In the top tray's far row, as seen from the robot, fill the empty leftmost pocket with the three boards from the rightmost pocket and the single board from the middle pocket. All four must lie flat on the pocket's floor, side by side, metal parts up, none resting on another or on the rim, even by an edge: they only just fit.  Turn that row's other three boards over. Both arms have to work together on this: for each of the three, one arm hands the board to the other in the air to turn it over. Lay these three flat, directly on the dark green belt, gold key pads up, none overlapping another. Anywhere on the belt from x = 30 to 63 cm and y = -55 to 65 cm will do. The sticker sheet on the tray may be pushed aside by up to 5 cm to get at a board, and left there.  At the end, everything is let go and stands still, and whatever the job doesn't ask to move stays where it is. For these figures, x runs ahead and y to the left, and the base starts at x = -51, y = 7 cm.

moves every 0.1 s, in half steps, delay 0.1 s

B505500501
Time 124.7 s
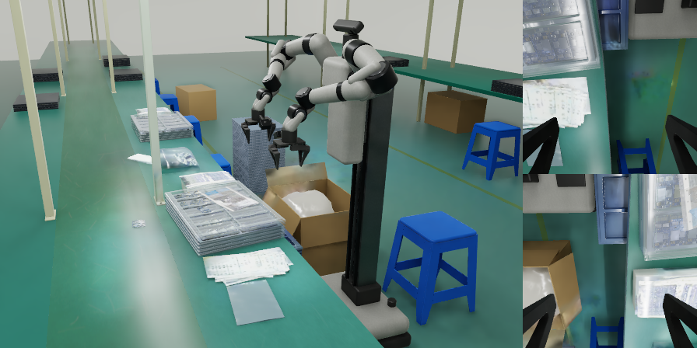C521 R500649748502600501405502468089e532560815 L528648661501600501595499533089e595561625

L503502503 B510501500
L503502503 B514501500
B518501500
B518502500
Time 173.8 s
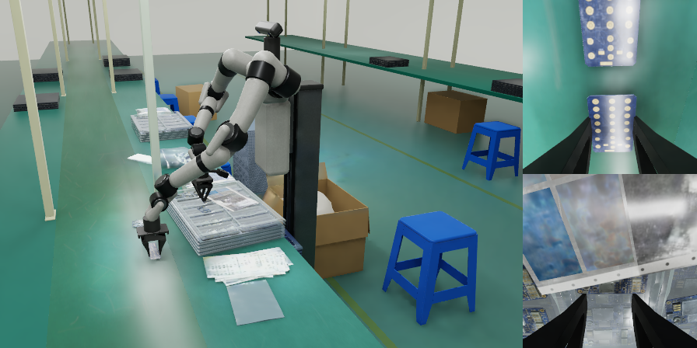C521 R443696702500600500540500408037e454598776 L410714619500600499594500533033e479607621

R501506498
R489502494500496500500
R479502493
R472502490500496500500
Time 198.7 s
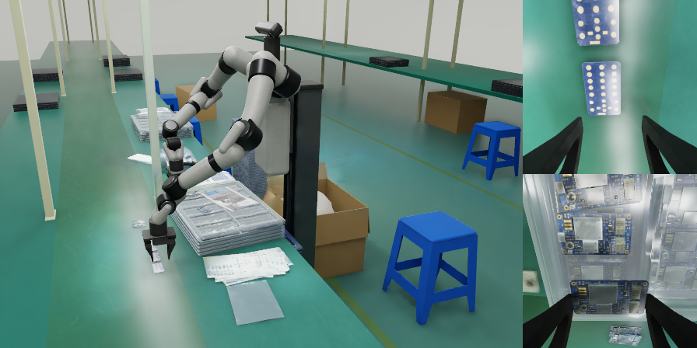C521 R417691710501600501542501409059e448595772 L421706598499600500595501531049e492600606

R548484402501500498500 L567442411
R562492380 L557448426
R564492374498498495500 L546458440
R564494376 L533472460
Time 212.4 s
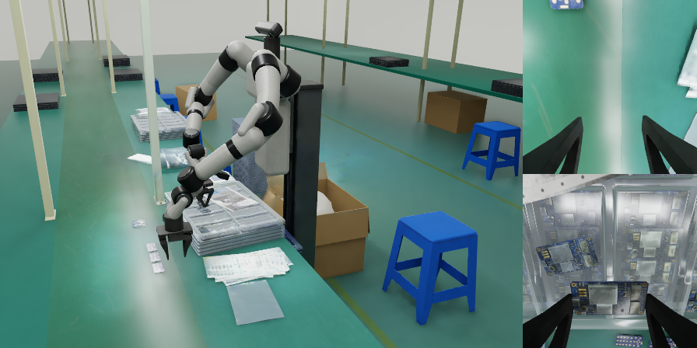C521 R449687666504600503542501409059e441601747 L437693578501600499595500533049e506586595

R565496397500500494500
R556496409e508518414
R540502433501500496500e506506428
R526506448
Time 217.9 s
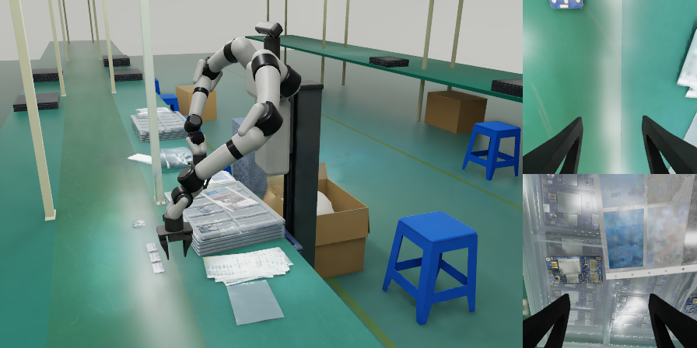C521 R440687716501600500552499415065e448574775 L437693578501600499594500533049e506586595

R488524536
R492532512
R496534499
R498526489
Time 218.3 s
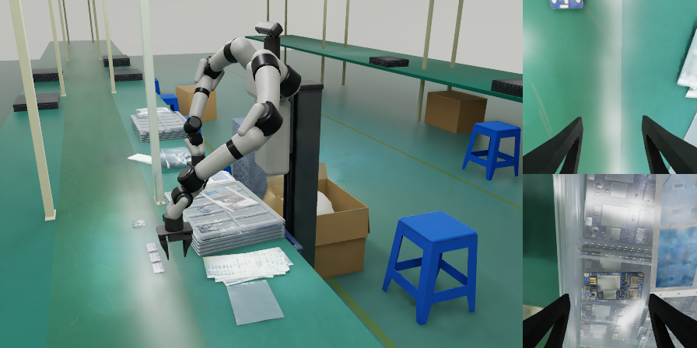C521 R437692724500600501553501415065e450574777 L437693578501600499594500533049e506586595

R498512493
R501504498
hold
hold
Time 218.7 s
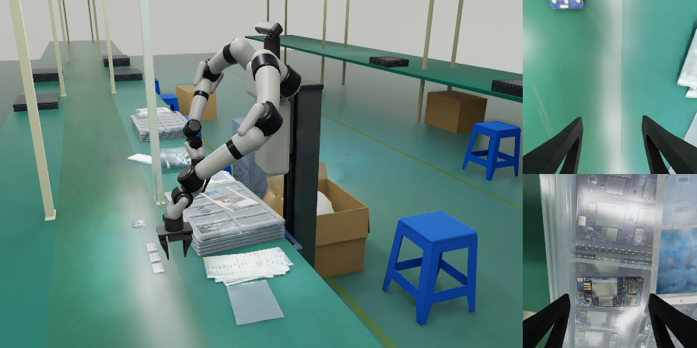C521 R437694723500600501553500415065e449577775 L437693578501600499594500533049e506586595

R497506497500500500473
R494512494500500500473
R494516494500500500486
R496516494
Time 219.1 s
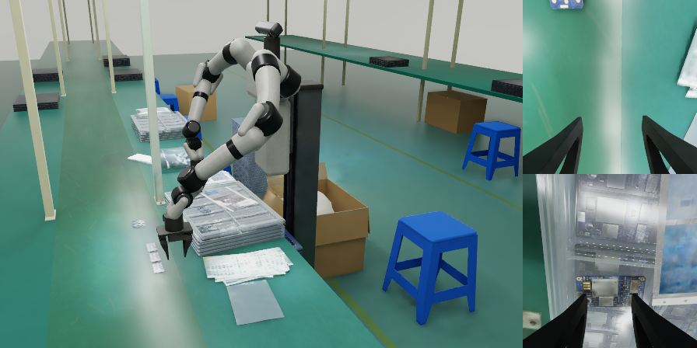C521 R436696723500600501553501415037e448578775 L437693578501600499594500533049e506586595

R499512497
R499506497
R494504494498510499500
R486502491500522500500
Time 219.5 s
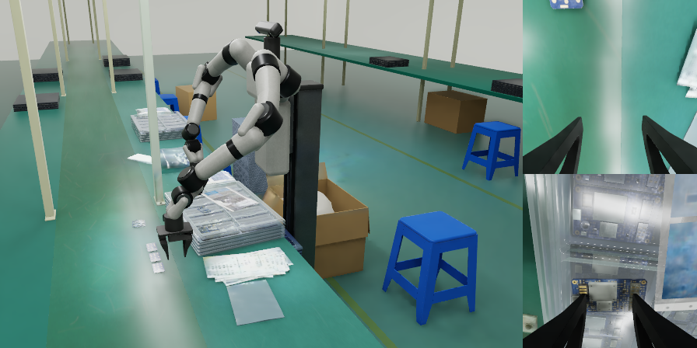C521 R435698722500600500552500415038e448580774 L437693578501600499594500533049e506586595

R487502489500528500500
R489502490501526498500
R490496492501514498500
R489490496
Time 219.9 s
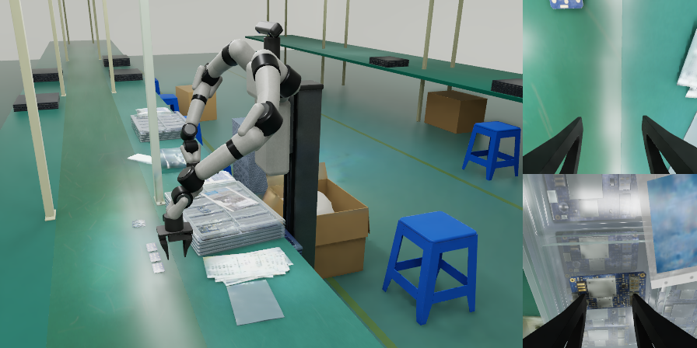C521 R432697719500600499538499408038e448580774 L437693578501600499594500533049e506586595

R510476508502494501500
R530462517502488501500
R522482516503490499500
R499512515
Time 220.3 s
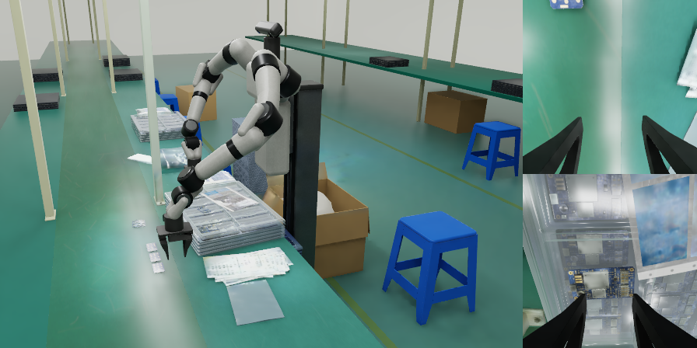C521 R435693719500600499541499409038e448578775 L437693578501600499594500533049e506586595

R490522505
R499516491
R504510495
R502504501
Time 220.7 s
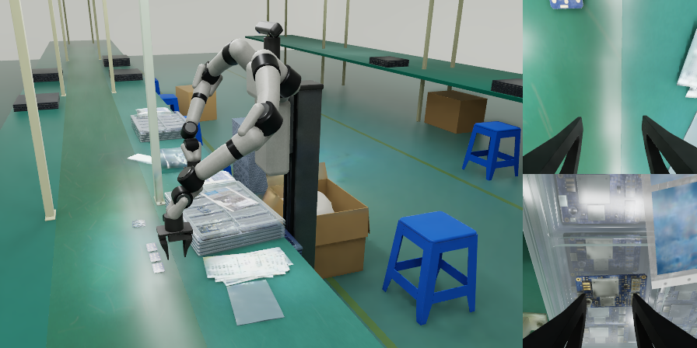C521 R433696720500600500542500409038e448579774 L437693578501600499594500533049e506586595

hold
hold
hold
hold
hold
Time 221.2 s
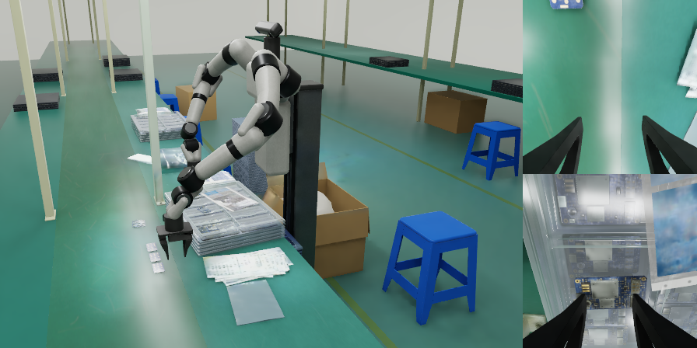C521 R433696720500600500542500409038e448580774 L437693578501600499594500533049e506586595

R499500497500500500528
R497500497500500500528
R499502497500500500516
R501504498
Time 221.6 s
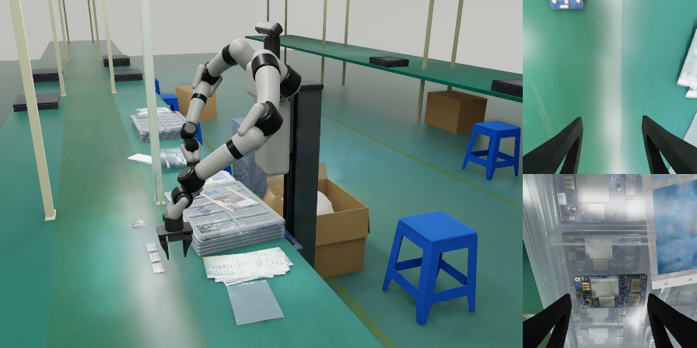C521 R433696720500600500542500409064e448580774 L437693578501600499594500533049e506586595

R501508498
R499508497
R499506497
R499504497
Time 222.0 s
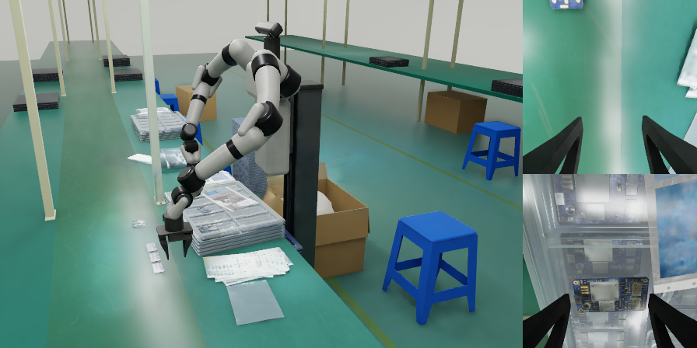C521 R433698720500600501542500409065e448581773 L437693578501600499594500533049e506586595

R499504497
R501504498
hold
hold
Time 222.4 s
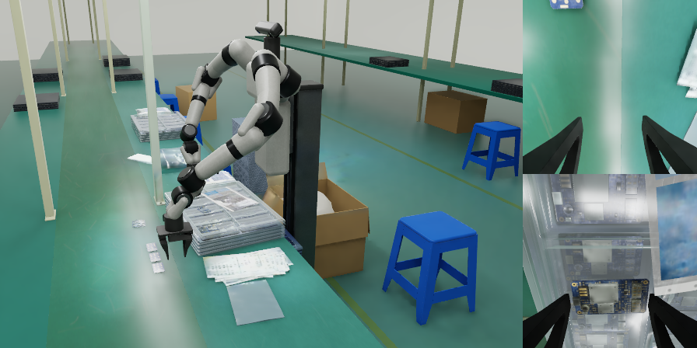C521 R433698720501600500542500409065e447581773 L437693578501600499594500533049e506586595

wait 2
R501500498500500500489
R500500500500500500489
R500500500500500500494
R499500502500500500495
R499500502500500500495
R500500500500500500495
R492494497500500500505
R483486494
R482470492
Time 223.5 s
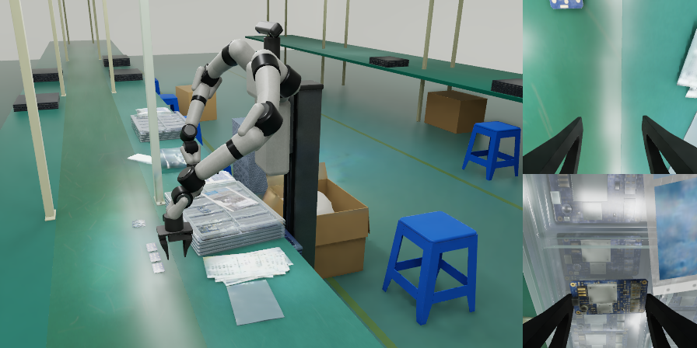C521 R432698720501600500543500410060e447581773 L437693578501600499594500533049e506586595

R484456490
R500446470
R512446458
R537464424501500498500
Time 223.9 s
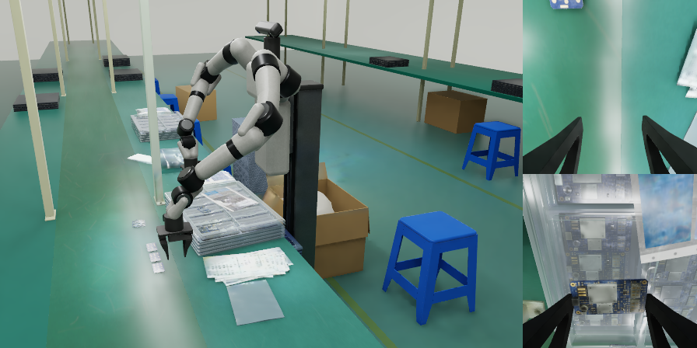C521 R431691716501600500542500409060e447578773 L437693578501600499594500533049e506586595

R552482404
R569492384499500496500
R579498381501500492500
R578500383501500492500
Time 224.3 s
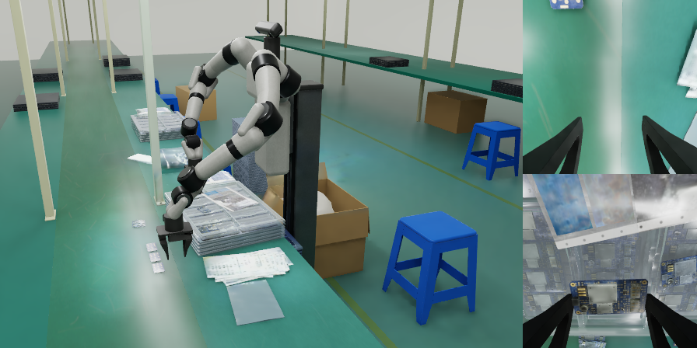C521 R439687698501600502541501409060e443582767 L437693578501600499595500533049e506586595

R577496381500498494500
R574494382500500494500
R574494382
R571496385502500494500
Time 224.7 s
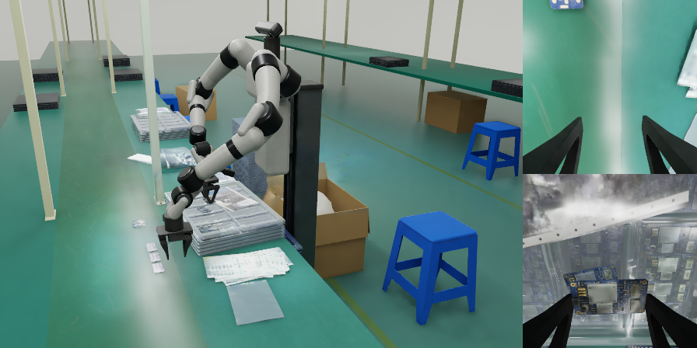C521 R453687675504600502541501409060e441595753 L437693578501600499595500533049e506586595

R571494385
R564494395499500496500
R559494408
R540500431501502496500e509518431
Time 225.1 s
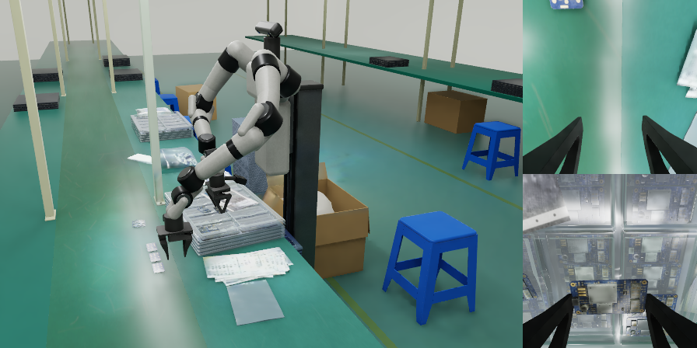C521 R466687654506600503541501409060e442605736 L437693578501600499595500533049e506586595

R529506447e508508441
R511518468
R503528478
R499528489
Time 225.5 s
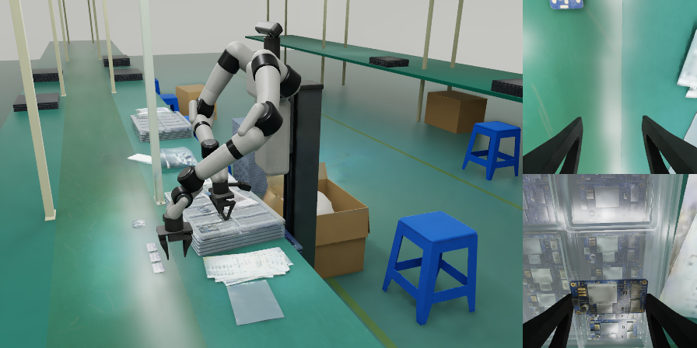C521 R469690644507600504539501408060e444608726 L437693578501600499595500533049e506586595

R499524496
R500514494
R499512496
R498508493
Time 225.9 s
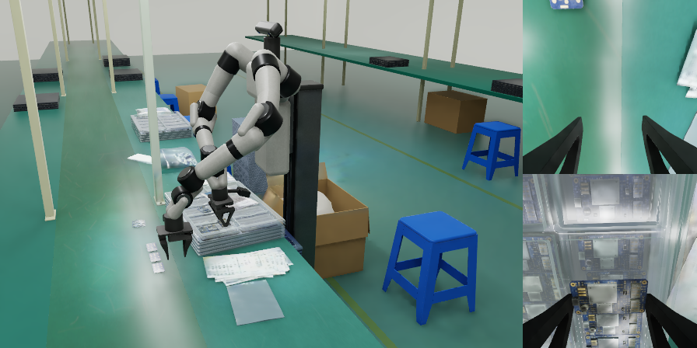C521 R468695643507600504540501408060e445610724 L437693578501600499595500533049e506586595

R498508495
R499504496
R501500496
R503498497
